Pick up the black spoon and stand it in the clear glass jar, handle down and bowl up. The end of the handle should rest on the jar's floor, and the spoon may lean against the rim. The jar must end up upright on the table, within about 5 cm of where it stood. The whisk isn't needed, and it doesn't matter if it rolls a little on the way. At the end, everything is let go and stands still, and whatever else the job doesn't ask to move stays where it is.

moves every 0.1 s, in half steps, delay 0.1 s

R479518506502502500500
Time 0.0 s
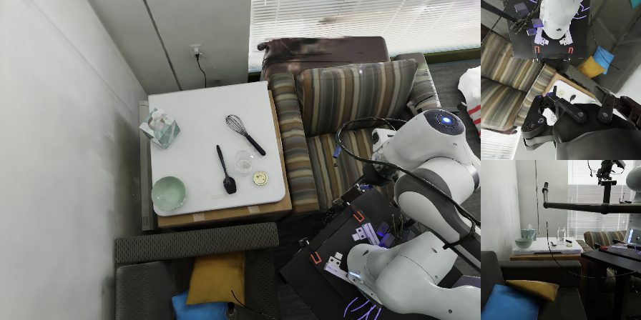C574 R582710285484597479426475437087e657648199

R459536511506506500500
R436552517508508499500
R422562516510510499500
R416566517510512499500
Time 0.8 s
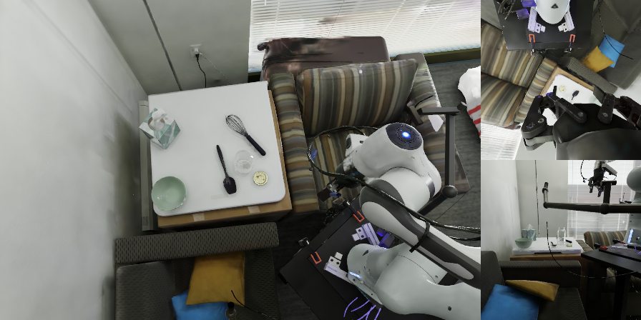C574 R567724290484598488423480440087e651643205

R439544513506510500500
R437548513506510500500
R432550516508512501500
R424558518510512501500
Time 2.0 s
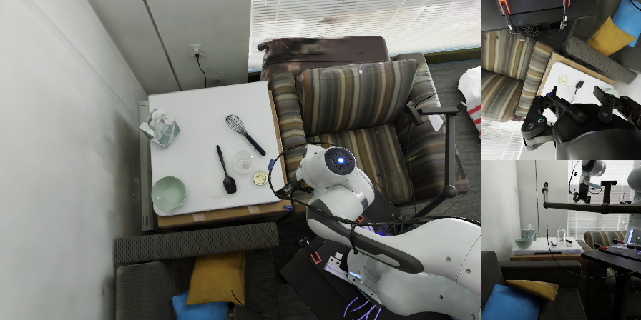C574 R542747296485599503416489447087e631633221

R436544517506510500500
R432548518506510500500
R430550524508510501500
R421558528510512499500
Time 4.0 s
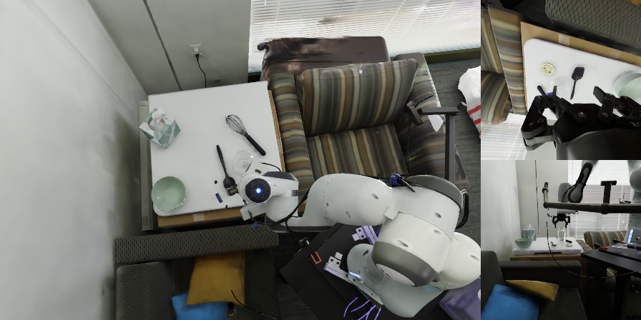C574 R502787307490596525407499465087e584646258

R444556527510508503500
R450554526508506501500
R458548525508504503500
R464542525506504502500
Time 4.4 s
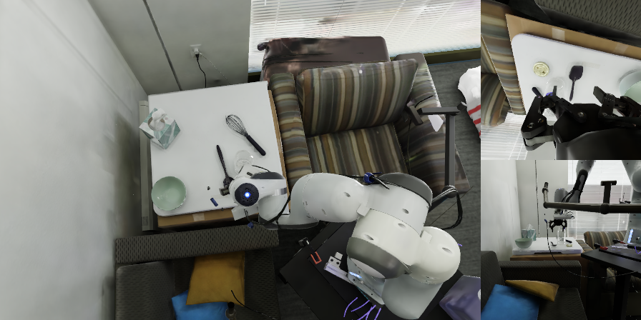C574 R496796309491595528405501468087e576652260

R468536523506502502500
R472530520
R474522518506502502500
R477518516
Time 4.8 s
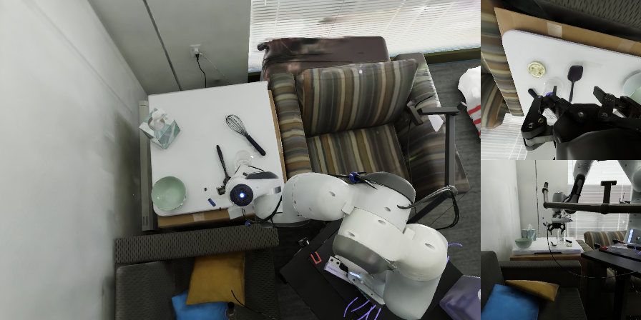C574 R493801310491595529405501469087e571656261

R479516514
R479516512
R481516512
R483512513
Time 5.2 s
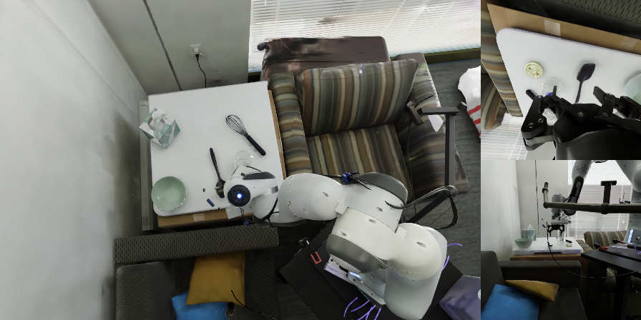C574 R492803311492595530405501469087e569658262

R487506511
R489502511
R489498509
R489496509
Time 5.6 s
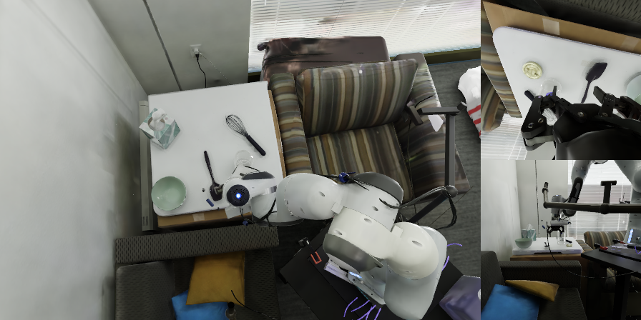C574 R491805311492595530405501469087e568660262

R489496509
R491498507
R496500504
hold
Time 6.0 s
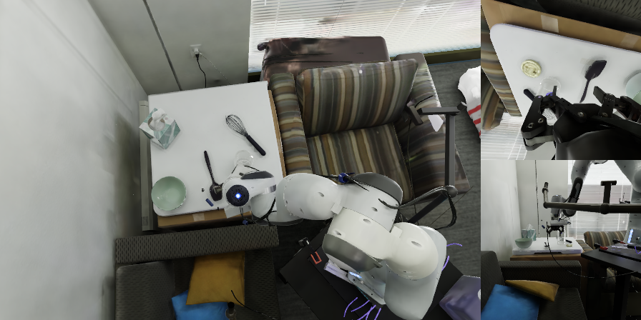C574 R490804312491595531405501469087e567660262

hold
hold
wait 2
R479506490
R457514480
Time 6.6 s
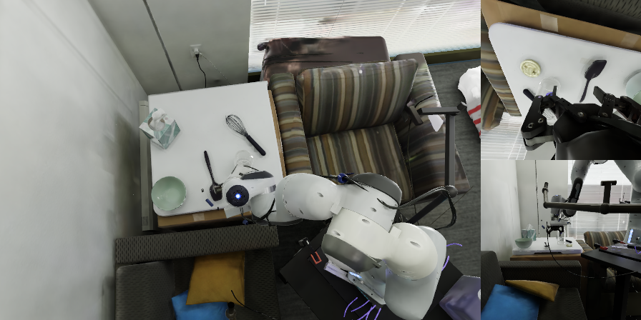C574 R490804312490594532405501469087e566661261

R436530473
R424544468500504498500
R426552470
R440562479498506496500
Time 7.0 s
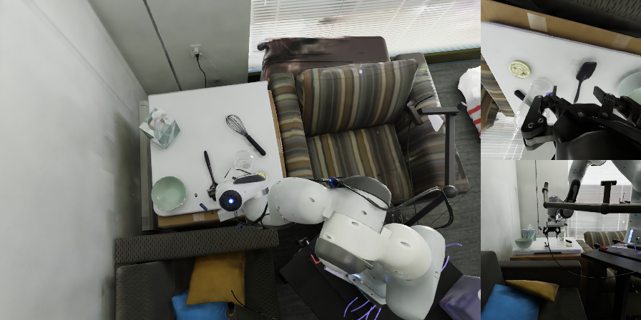C574 R480808308489594533405500468087e562666260

R455564488498506498500
R468562497496506498500
R476554502496506498500
R480544504498506498500
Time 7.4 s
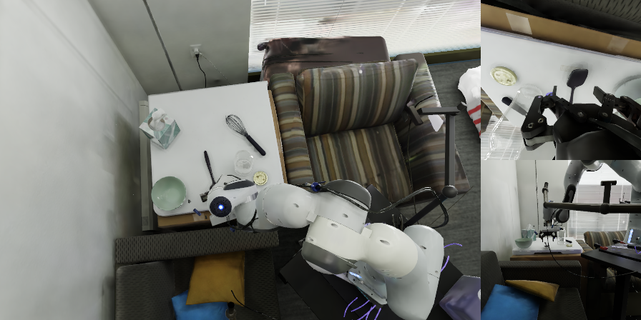C574 R475817307490594533405500469087e556673260

R484534503
R490528501
R494524501
R498522502
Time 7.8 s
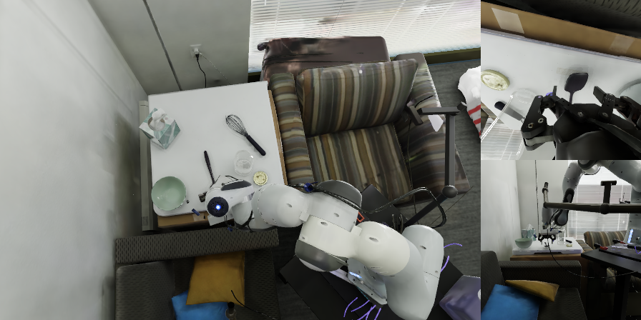C574 R473821307490594533405500469087e554678261

R498522502
R498522502
R498516502
R498510500
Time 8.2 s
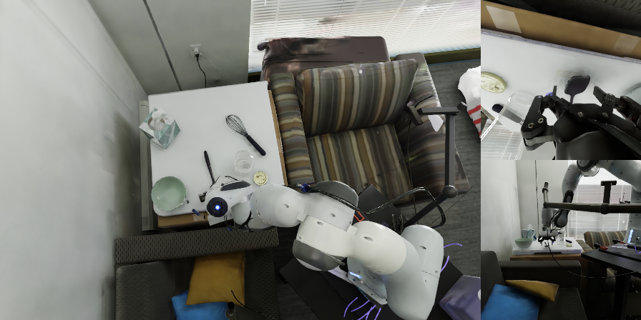C574 R473824307490594533405501470087e553680261

R498504500
hold
hold
hold
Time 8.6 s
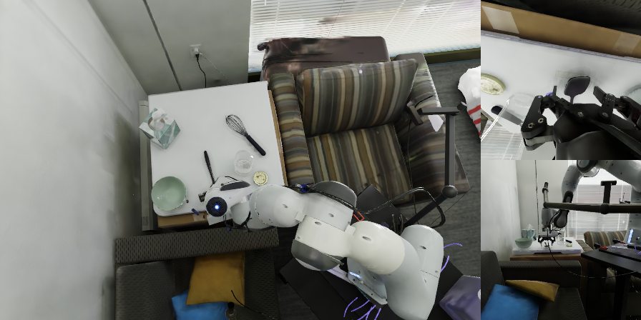C574 R472825307490594533404500472087e552681261

hold
hold
hold
hold
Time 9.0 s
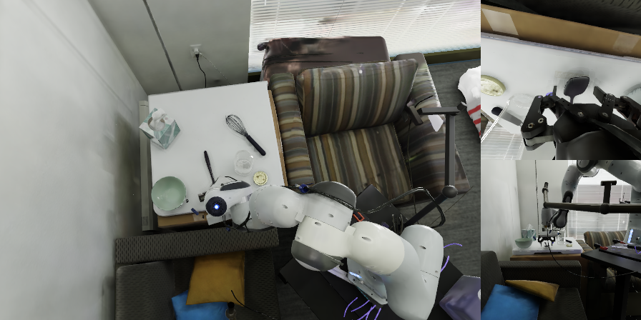C574 R472825307491594532404500472087e552681261

hold
hold
hold
R502500500500500498460
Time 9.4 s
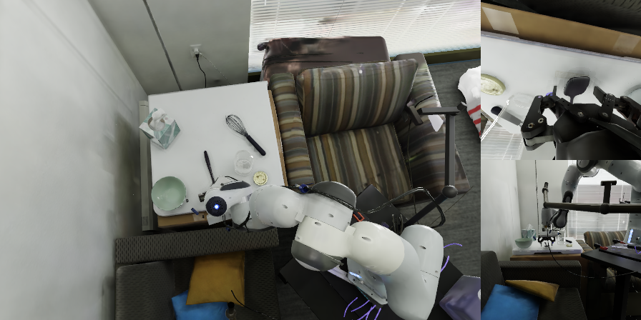C574 R472825307491594532404500471087e552681261

R502500500500500498460
R500500500498500500460
R500500500498500500460
R500500498498500500460
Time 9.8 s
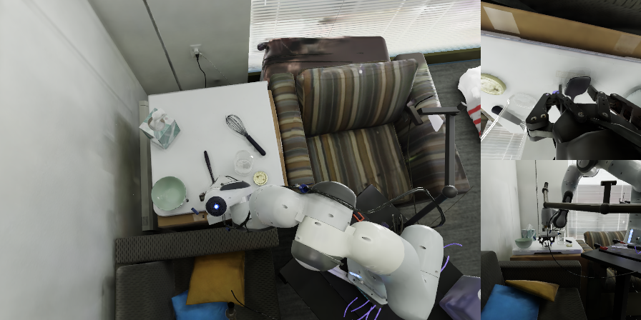C574 R473825308491594532404501471056e552681261

R500500498500500500460
R500500498500500500460
R500500498500500500460
R500500498500500500460
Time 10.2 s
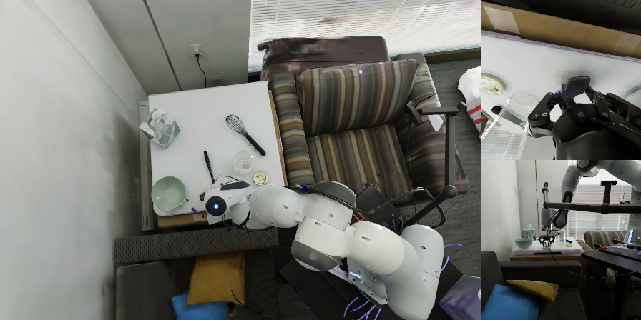C574 R473825308491594532404501471054e552681261

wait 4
R502472500492502501490
R502442500486504501490
R511396507472510502490
R523356516462514501490
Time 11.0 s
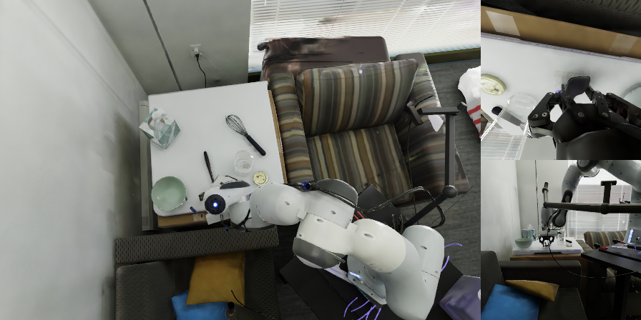C574 R471821307492596527404499473054e557678265

R536332523454516502490
R552326524450516502490
R560334523448516502490
R563346519448516502490
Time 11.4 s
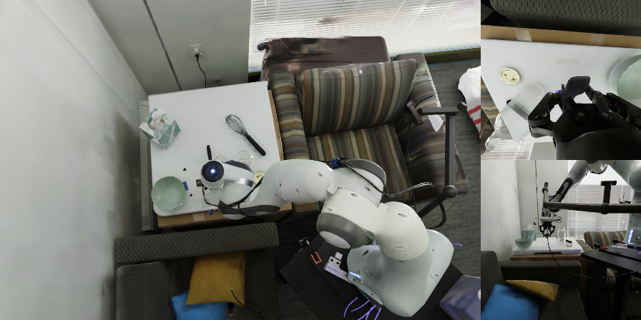C574 R473800312493600507402494483054e568668274

R561356517450516502490
R554360521450516502490
R548360526450516504490
R542360530448518504490
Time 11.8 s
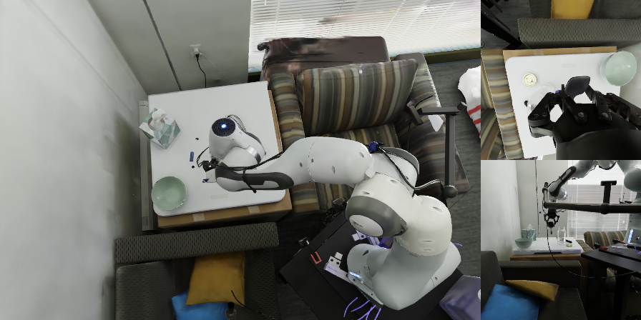C574 R483775316491597477401490495054e583659279

R539360533448520504490
R537360535448520504490
R533364535450520504490
R531366537450520504490
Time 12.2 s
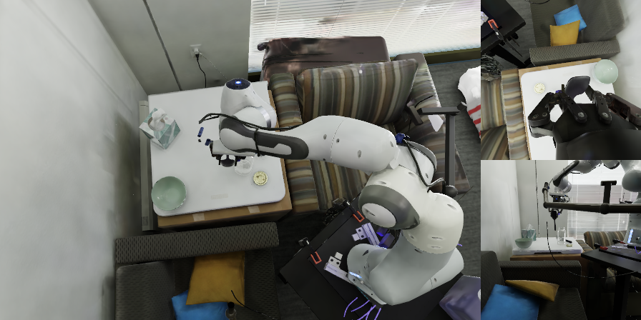C574 R490753321487587453401490507054e589658283

R527376534448520504490
R523388532446522502490
R524408528446524500490
R522424524444526499490
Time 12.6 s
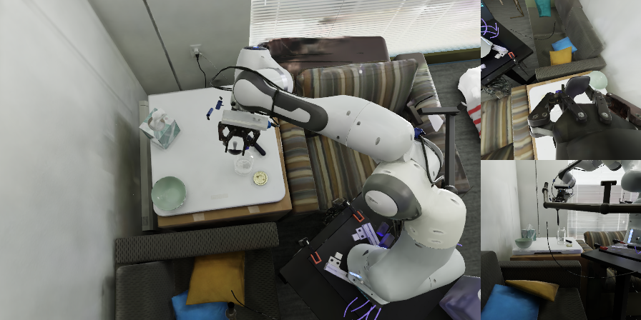C574 R496735324482574436402490516054e593660287

R517454517454524498490
R511476513462520497490
R507490507470516496490
R504494500474514496490
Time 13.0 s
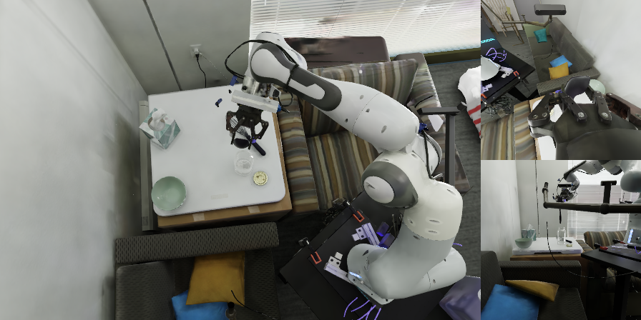C574 R500727326476559423404493526054e596665293

R506494500476514494490
R504494502480512494490
R502496504487510493490
R498500504491508493490
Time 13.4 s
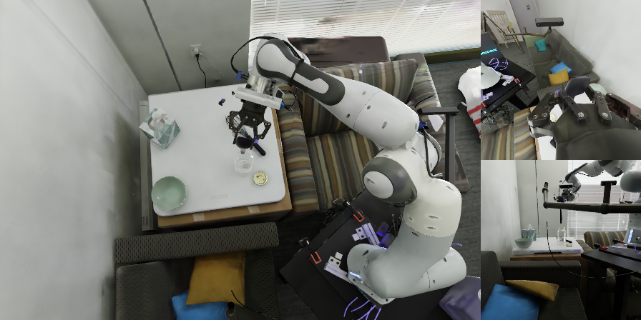C574 R502726326473551418404496529054e597667295

R494500503495508494490
R494500503495508494490
R494502505495508494490
R496502506496506496490
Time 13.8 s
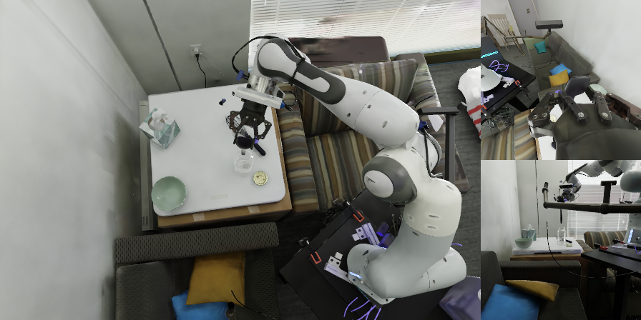C574 R502725325472549417405498530054e598667295

R496504506498504498490
R498504506
R498502504
hold
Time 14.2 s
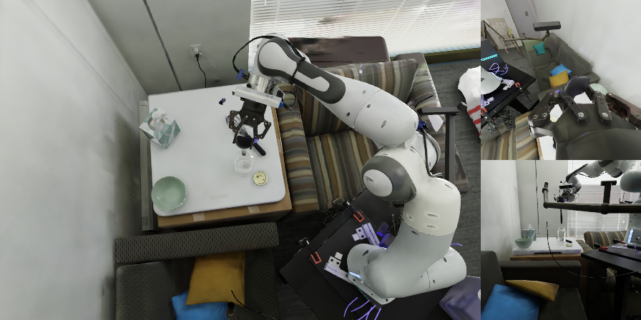C574 R501726326472548417405499532054e597668296

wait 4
R500524502
R500546504
R501576506500500498490
R503598506
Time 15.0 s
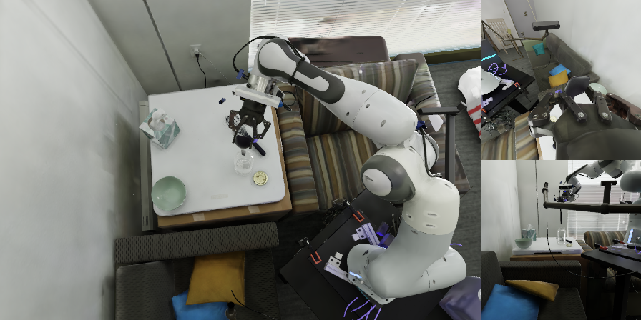C574 R501728327471548417406500533054e597670297

R506598504
R508604505504496498490
R508606505506496499490
R510596503508494497490
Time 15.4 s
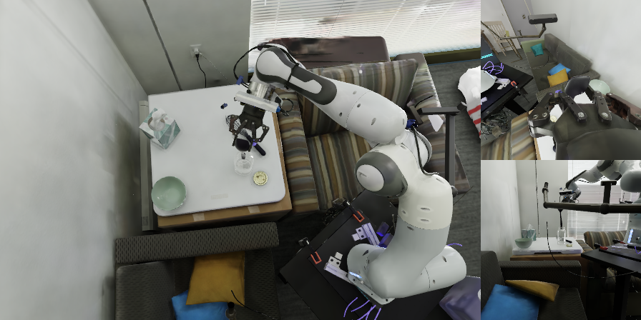C574 R500741328469545416406501535054e596675300

R510598503508494497490
R512602503508492499490
R512594505508492499490
R512594505508492499490
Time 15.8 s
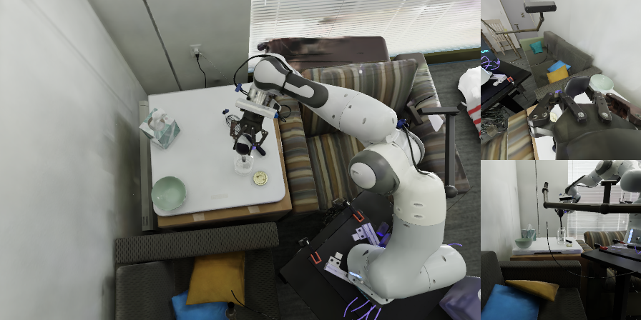C574 R501754329469545416406502535054e595680302

R509588507508494499490
R507582509510492499490
R507572509510492501490
R507552509510492501490
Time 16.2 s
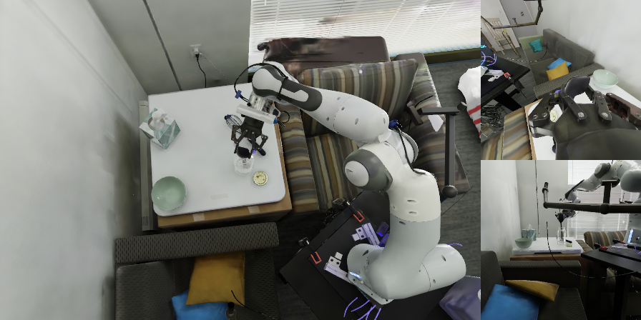C574 R501765329469545416407502536054e594684304

R507544509510492501490
R507540507510492499490
R507540507510492499490
R508540505508492499490
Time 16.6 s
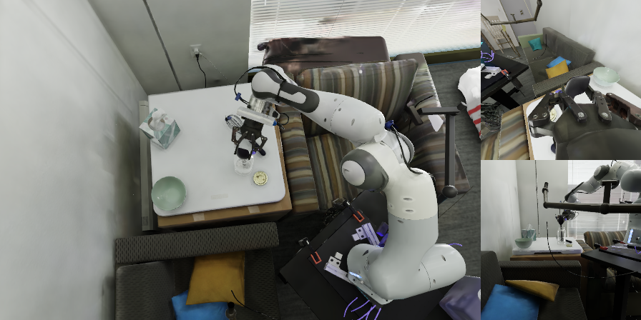C574 R501768330469546417407502536054e593687304

R508540505508492499490
R508540505508492499490
R507540507508492499490
R508534505510492499490
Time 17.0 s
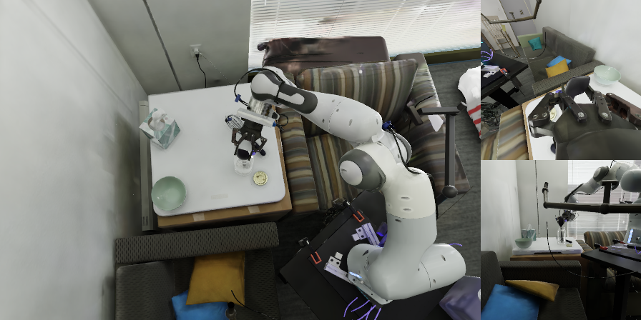C574 R501771330469545416407502536054e592689305

R508528505510492499490
R510522503510492499490
R510518503510492499490
R510518503510492499490
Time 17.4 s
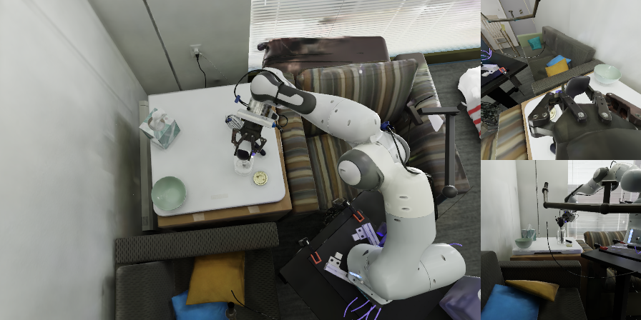C574 R501773330469546417407502536054e592690305

R510518503508490499490
R508514501508492499490
R504508500504494500490
R504504500
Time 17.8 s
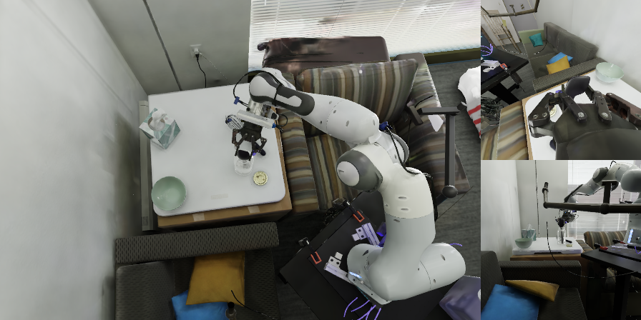C574 R502775330472549417406501533054e591690305

R506504500
R506504500
R504504500
R504502500
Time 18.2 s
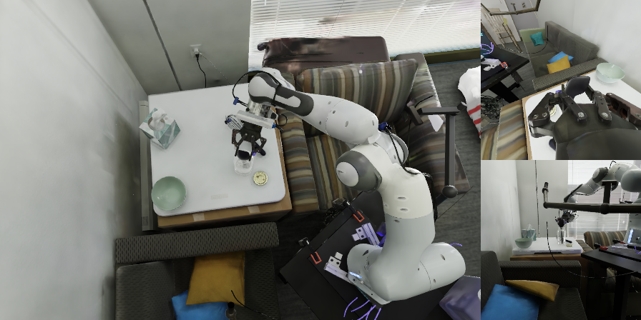C574 R502775330472549417405500532054e591690305

R502502500
R502502500
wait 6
R502502500500502498534
R502502500500502498534
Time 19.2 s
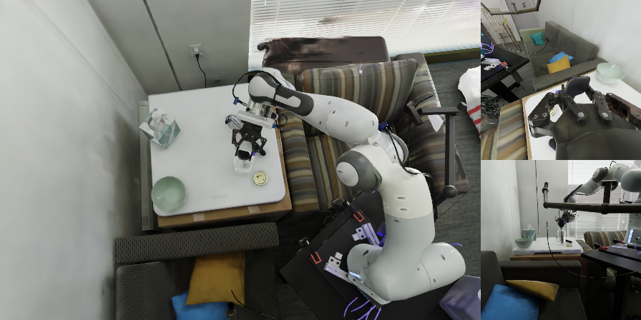C574 R502775330472549417405500532054e591690305

R502502500500502498534
R496498498500502500527
R492492497500500502518
R490488497500500502508
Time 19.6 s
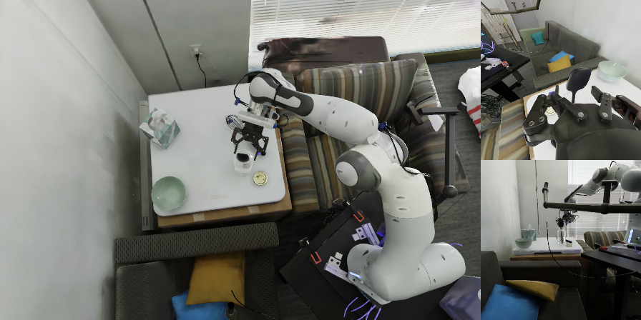C574 R503777331473549417405502532088e591691305

R490488497
R490488497
R492490497
R496492500
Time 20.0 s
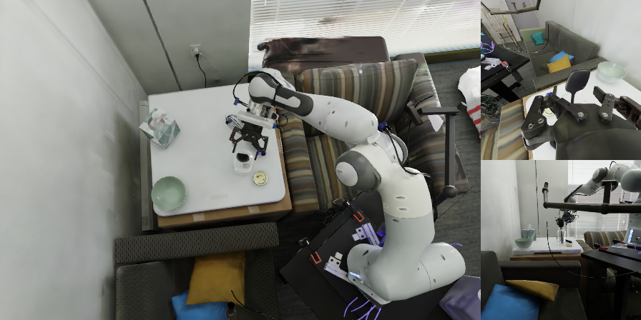C574 R502776330473549417405501532087e591691305

R500496500
hold
hold
R508464523
R516432546
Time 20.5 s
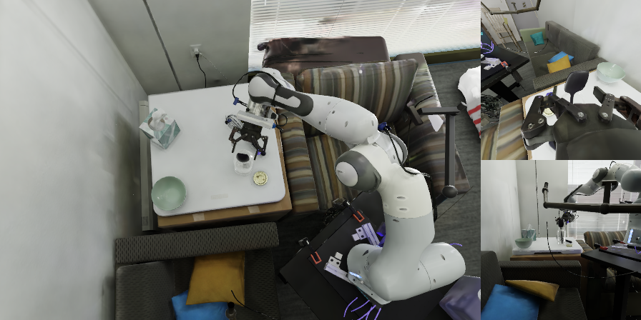C574 R502775331472549417405500532087e591691305

R523398556
R529378561
R525410542
R516448523
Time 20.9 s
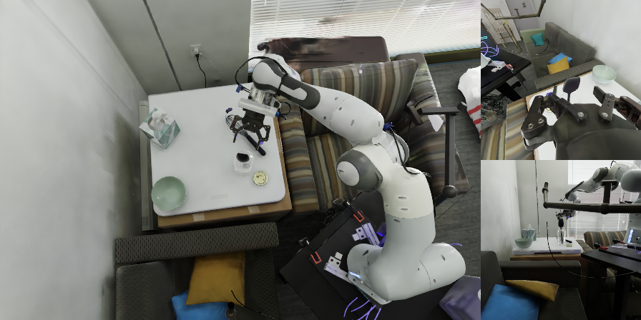C574 R504760339472550418405500532087e592690305

R507484507
R504502496494500500500
R504506496494500500500
R504506496494500500500
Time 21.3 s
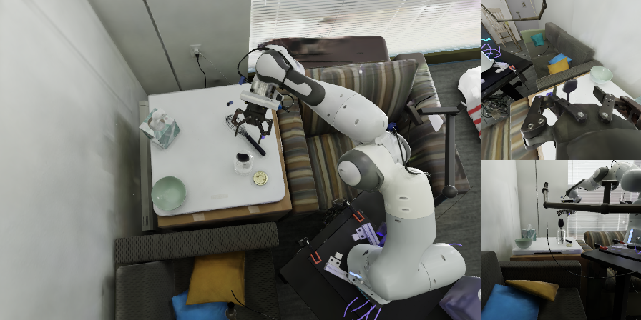C574 R505757340472551418405500532087e592690305

R502504498
R502502500
hold
R500498504
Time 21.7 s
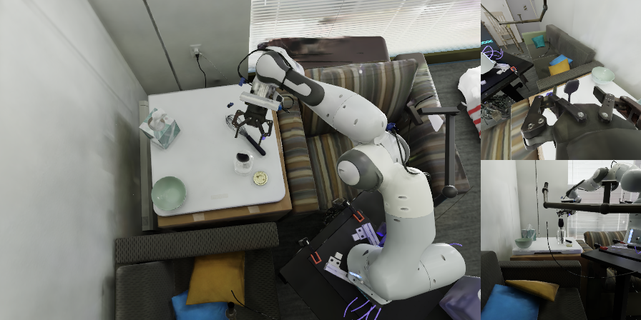C574 R505758339472549417405501532087e592690305

R500498504
hold
hold
hold
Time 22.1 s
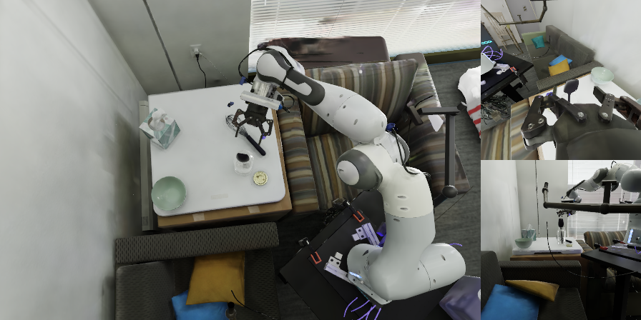C574 R506758340472549417405501533087e592691305

hold
hold
hold
hold
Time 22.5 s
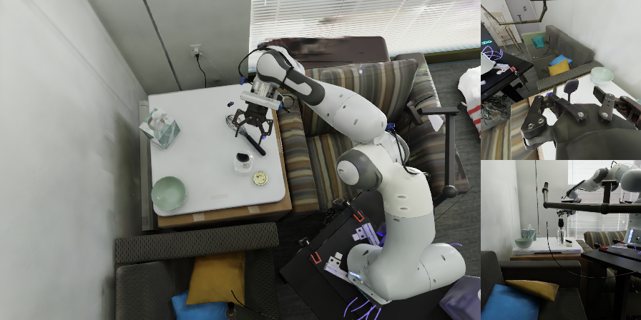C574 R506758340472549417405501533087e592691305

hold
hold
hold
hold
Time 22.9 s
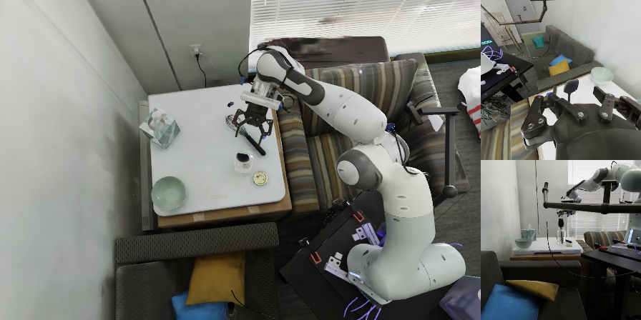C574 R506758340472549417405501533087e592691305

hold
hold
hold
hold
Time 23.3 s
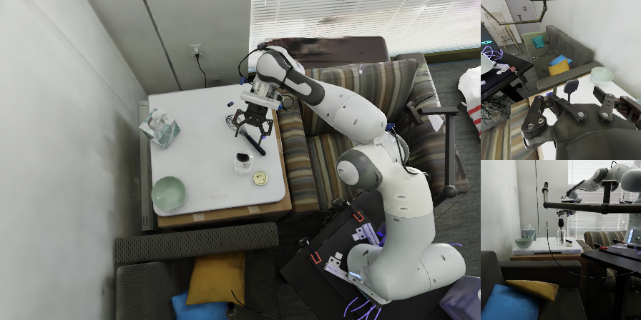C574 R505758340472549417405501532087e592691305

done
